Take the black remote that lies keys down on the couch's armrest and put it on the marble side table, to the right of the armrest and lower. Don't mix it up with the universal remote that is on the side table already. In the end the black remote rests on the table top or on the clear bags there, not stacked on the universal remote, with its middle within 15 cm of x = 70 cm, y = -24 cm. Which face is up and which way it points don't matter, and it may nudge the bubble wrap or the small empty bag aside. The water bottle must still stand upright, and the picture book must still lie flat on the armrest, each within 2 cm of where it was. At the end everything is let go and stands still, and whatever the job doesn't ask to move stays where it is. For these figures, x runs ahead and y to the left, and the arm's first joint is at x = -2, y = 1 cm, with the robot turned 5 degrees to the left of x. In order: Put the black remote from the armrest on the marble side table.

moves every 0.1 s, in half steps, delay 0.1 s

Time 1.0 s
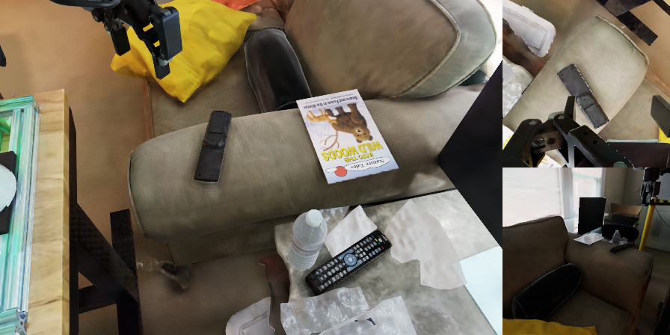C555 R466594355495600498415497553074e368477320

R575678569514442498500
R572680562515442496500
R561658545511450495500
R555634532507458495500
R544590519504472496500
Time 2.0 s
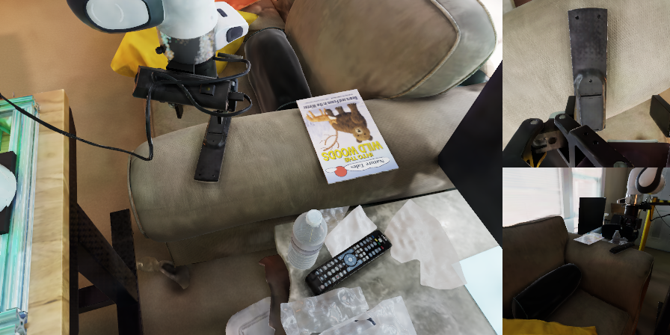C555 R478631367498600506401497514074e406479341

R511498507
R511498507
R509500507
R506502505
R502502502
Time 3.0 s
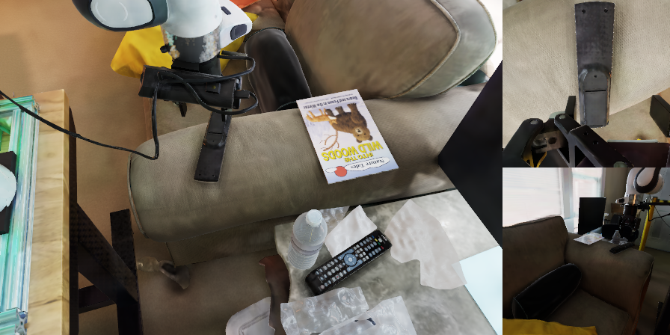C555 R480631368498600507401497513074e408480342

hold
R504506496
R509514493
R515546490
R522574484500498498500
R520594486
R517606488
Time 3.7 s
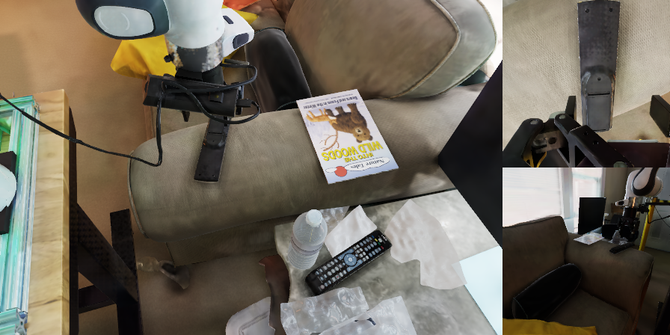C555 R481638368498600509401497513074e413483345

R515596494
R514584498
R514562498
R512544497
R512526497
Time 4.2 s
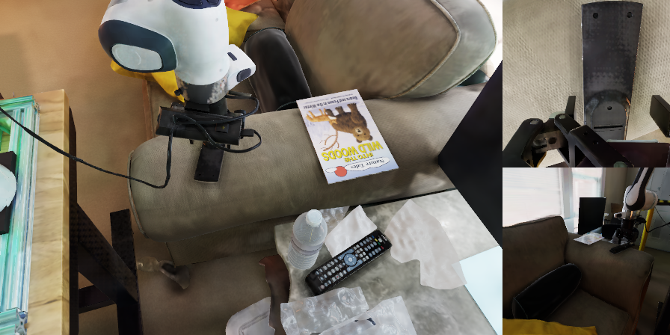C555 R481653368497600507401497512074e425491351

R510512497
R510504497
R509500495
R509498495
R507498493
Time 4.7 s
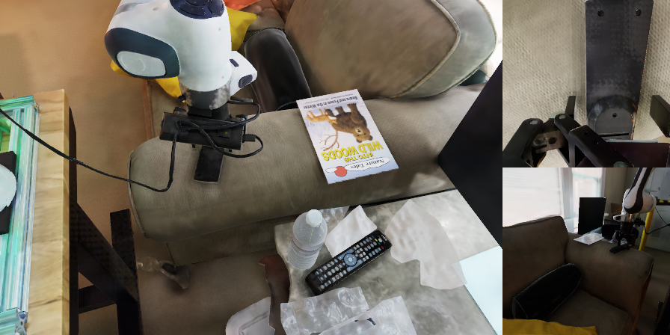C555 R482655368497600507401497512074e427493352

R507498493
R505498494
R502498496
hold
hold
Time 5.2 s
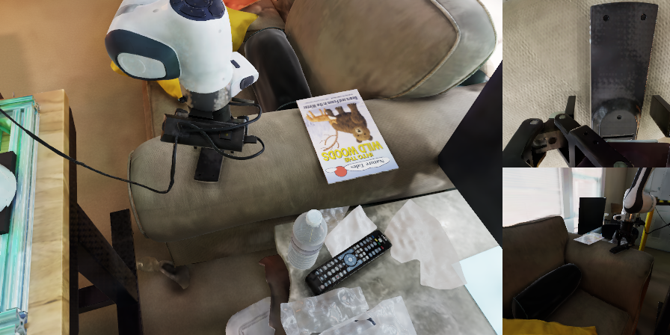C555 R483655367498600508401497512074e428493351

hold
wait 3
R500500500500498500460
R500500500500498500460
R500500500500498500460
R500500500500500500460
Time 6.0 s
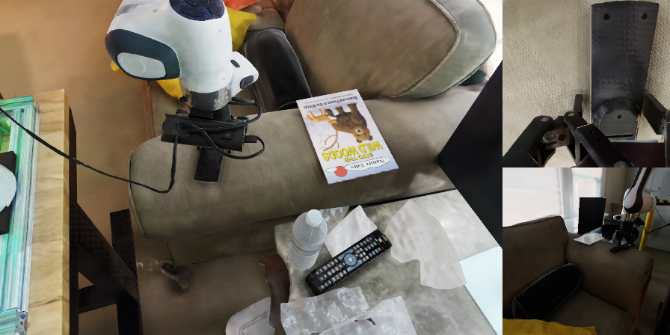C555 R483655367498600508401498512052e428493351

R500500498500500500460
R498500498500500500460
R500500498500500500460
R500500498500500500460
hold
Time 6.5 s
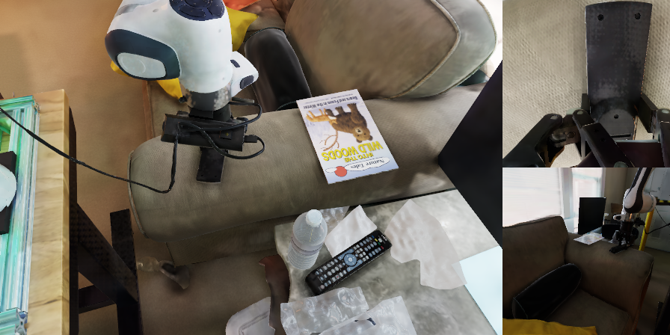C555 R483655367498600508401498512049e426492350

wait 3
R500490498
R500478498
R511436491500504500490
R522396482500508500490
R549368461500524502490
R568354447500540502490
R592374430500554504490
R610400420500564504490
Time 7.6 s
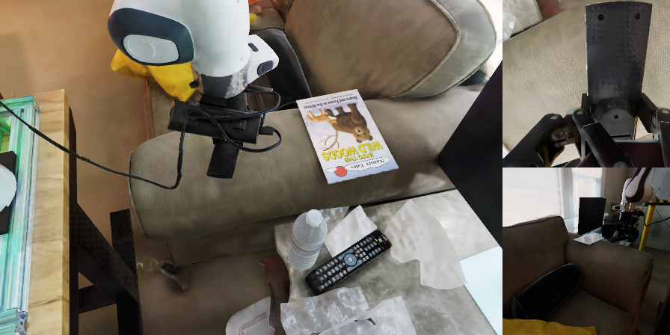C555 R497635356503600507404501529049e420487345

R622434413499570506490
R633462408497574506490
R641484405497576508490
R648502404495574508490
R649514408495568508490
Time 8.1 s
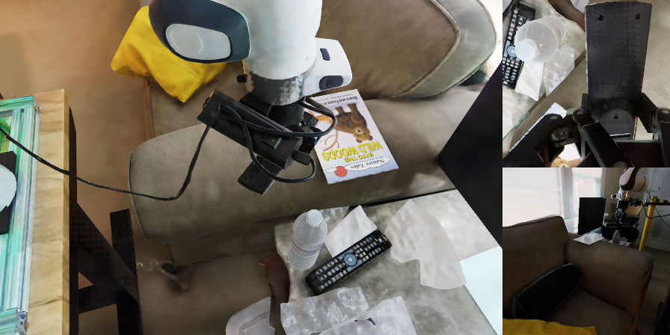C555 R519626338506600506424501565049e424488341

R648520414497562508490
R630520432499548508490
R615518446499536508490
R584512471499524506490
R557506490501518506490
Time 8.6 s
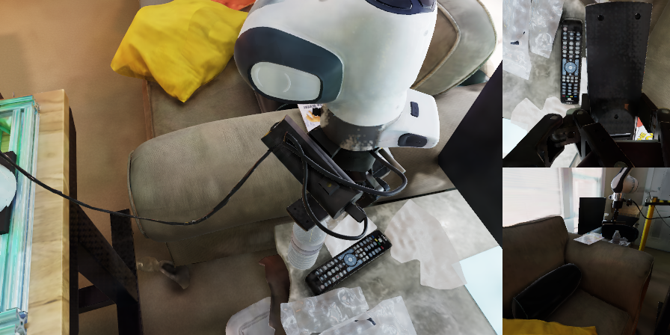C555 R540629322506600502444502583049e437498341

R534502506502512504490
R521496512502510504490
R513494513502508504490
R508492515502508504490
R506492515501506506490
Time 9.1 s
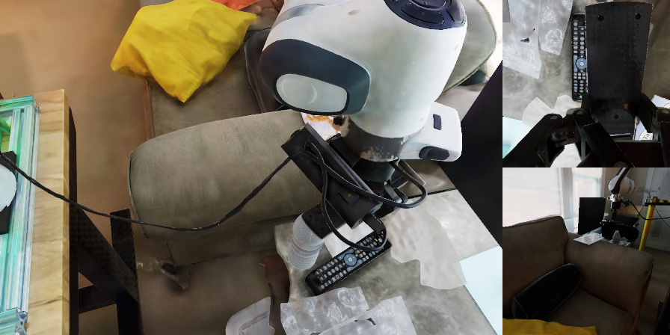C555 R543630321506600502446501584049e441502341

R506494515501506506490
R507494511502506504490
R505498507
R502500502
hold
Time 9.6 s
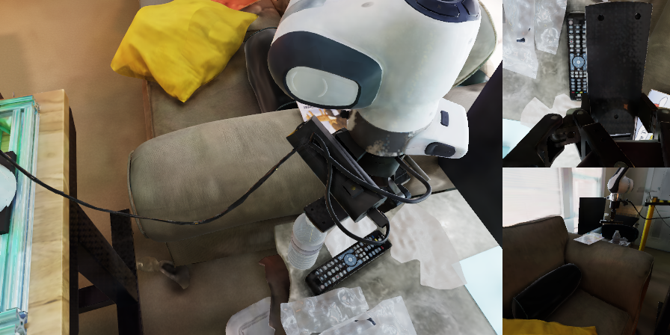C555 R544629323504600503448500586049e441503341

hold
hold
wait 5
R507500495
R511502487
R539514456500506500490
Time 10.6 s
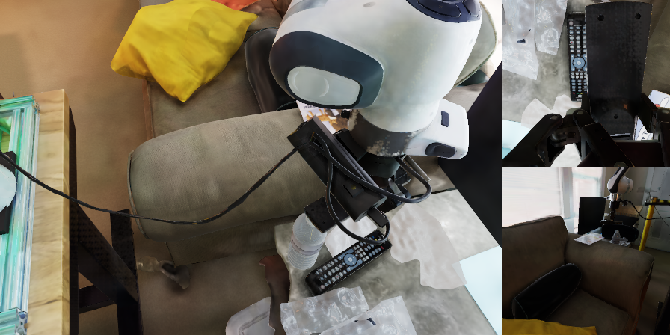C555 R544629322504600503449500586049e443505340

R566528427500512500490
R587562401500520500490
R601592388500526500490
R593632404500528500490
R583660427500528500490
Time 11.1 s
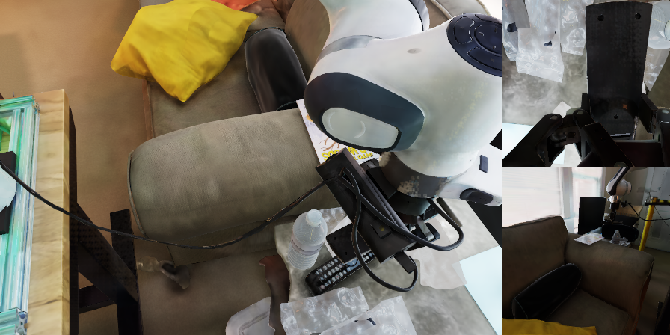C555 R555637306505600502459500591049e450516337

R563678457500520500490
R551682475502512500490
R544670487502506496490
R542656489501504494490
R540634488501504492490
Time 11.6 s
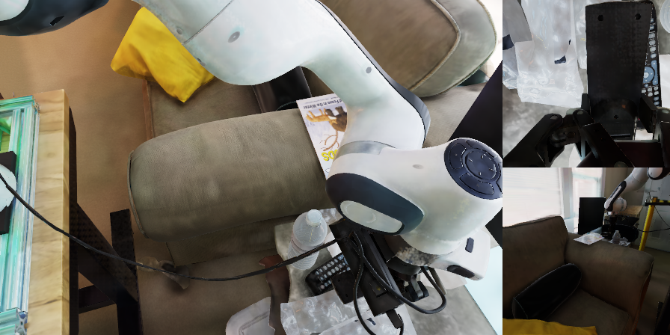C555 R559671301500600501466499594049e460543331

R538616488501502490490
R535594490501502490490
R534576488501504490490
R532556487501504490490
R530540487501504490490
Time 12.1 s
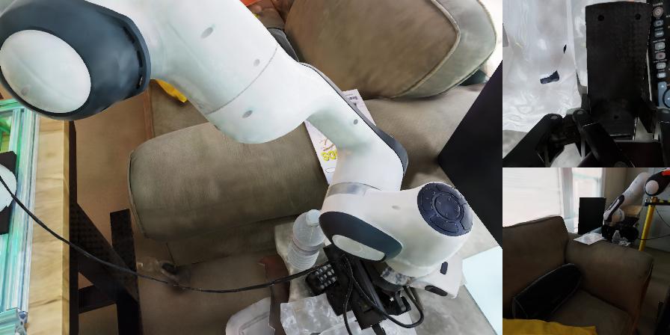C555 R561687302501600501466499594049e462558328

R526526487501504490490
R524516487501504492490
R521510488501504492490
R519508488501502492490
R515508488501502494490
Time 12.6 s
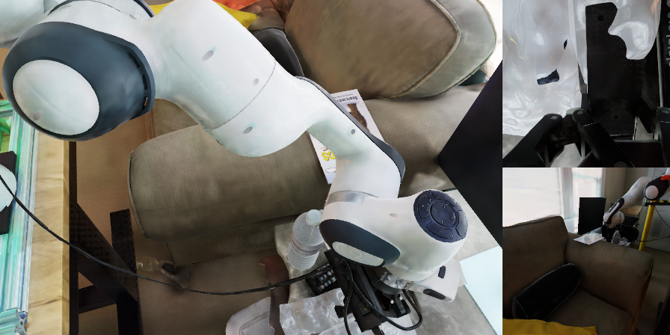C555 R562689302502600501466499594049e462563327

R513508487501502494490
R511508487501502494490
R507506489
R503506492
R500506496
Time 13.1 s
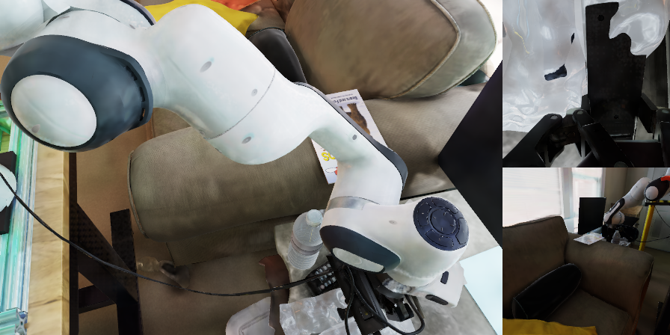C555 R564689300505600503468499595049e461564325

R498506500
R496506500
R496506500
R496504500
R496504500500500502525
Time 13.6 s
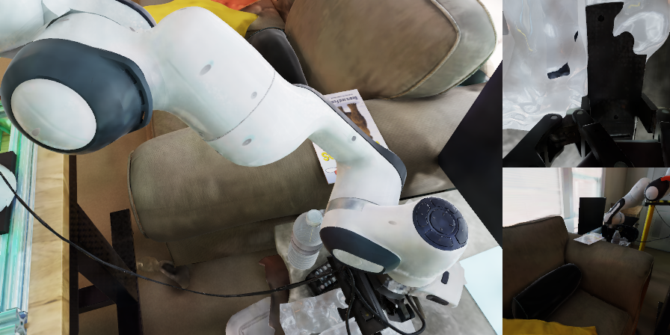C555 R564689300505600502467500594050e461564325

R496504500500500502525
R496504500500500502525
R498502502500500500519
R502494500500500500510
R504488502
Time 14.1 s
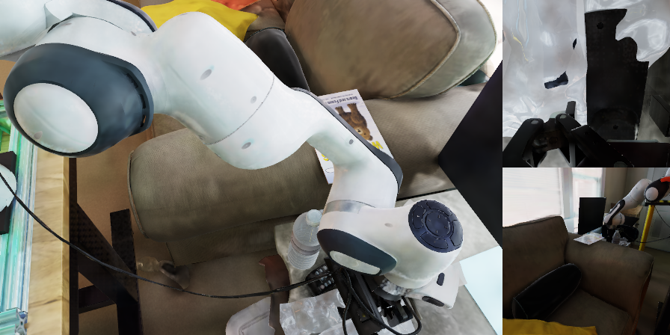C555 R563691300505600502467500594074e461565325

R504488502
R500490502
R496492502
R494494501
R494494499
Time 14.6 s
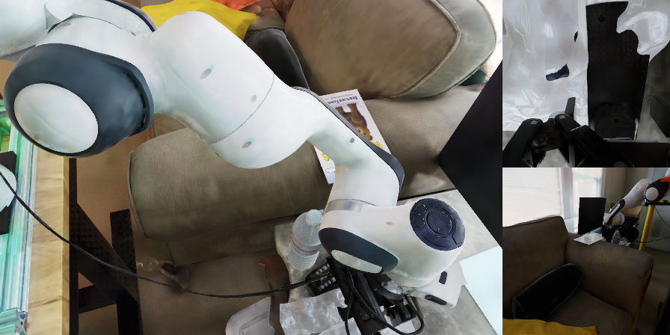C555 R565690300506600502467500594074e461565325

R494494501
R494496501
R494488501
R492480501
R492444499
R488410499
R484374500
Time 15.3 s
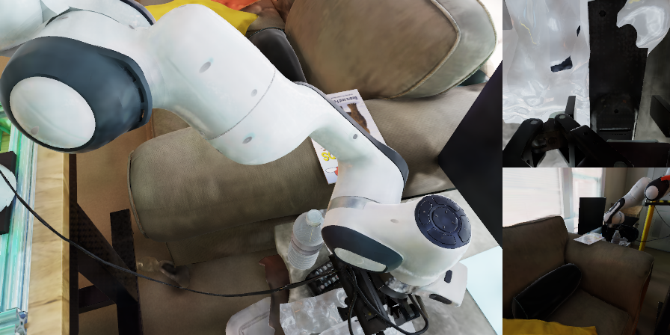C555 R566685299506600502468500595074e461559325

R477350506
R469356509
R463372510499498506500
R461414508499498506500
R463450506499496506500
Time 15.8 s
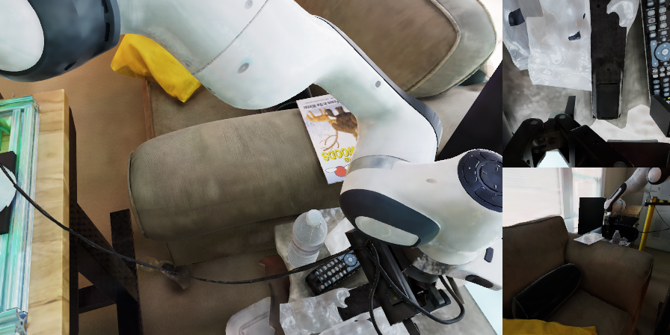C555 R567660299506600502469500595074e461542327

R467482504
R473500503
R480506502
R484506502
R490502503
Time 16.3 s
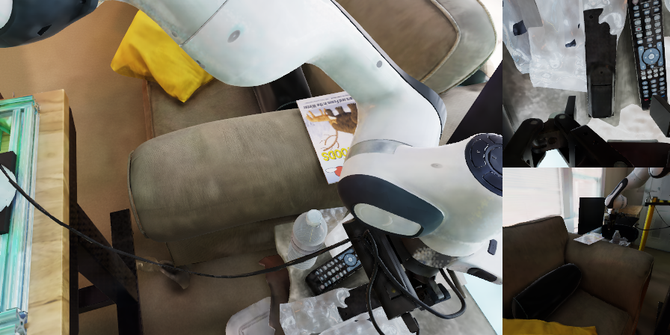C555 R564658300504600503469499595074e459536328

R492498501
R496496502
hold
hold
R502502498
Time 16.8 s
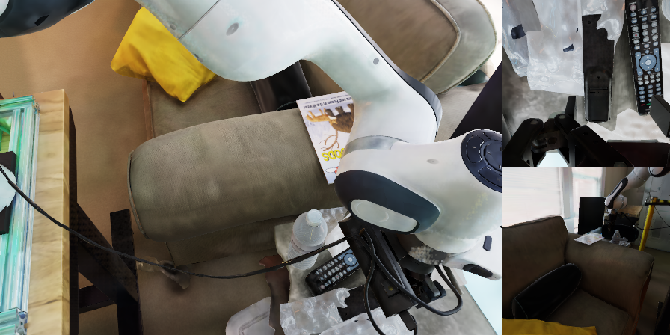C555 R562657300503600502467499594074e459535329

R504502498
R506504499
R506504499
R504504500
R504504500
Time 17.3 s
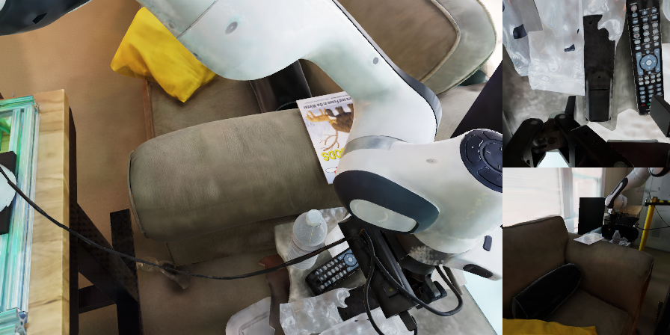C555 R562657300504600502467500594074e459535329

R504504500
R504504500
R504504500
R504504500
R504504500
R504504500
R504504500
R504502500
R504502500
R504500502
R504500502
R504500502
R504500502
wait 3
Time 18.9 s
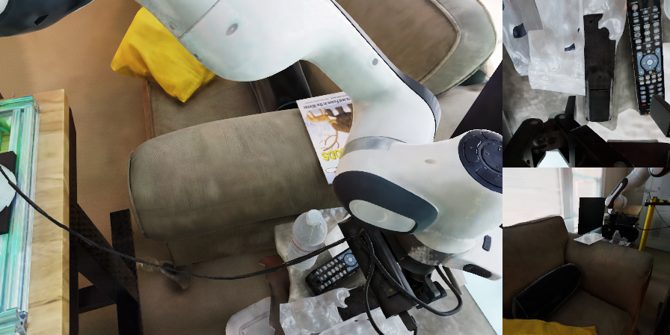C555 R562657300504600501467500594074e459535329

hold
hold
hold
hold
hold
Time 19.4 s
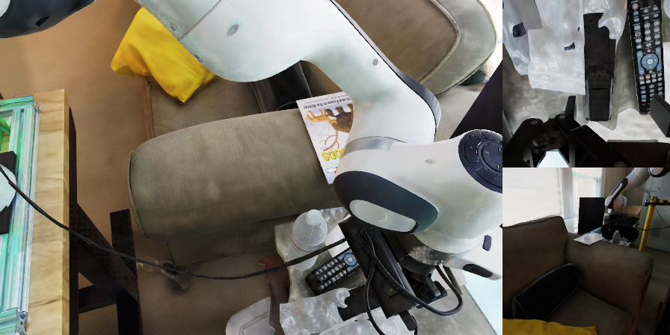C555 R563658300504600502467500594074e459535329

hold
hold
hold
hold
hold
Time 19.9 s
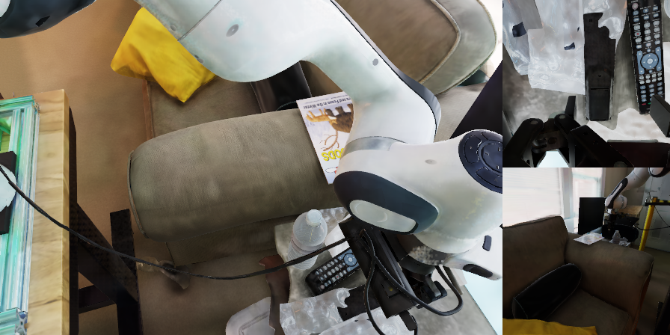C555 R563658300504600502467500594074e459535329

done
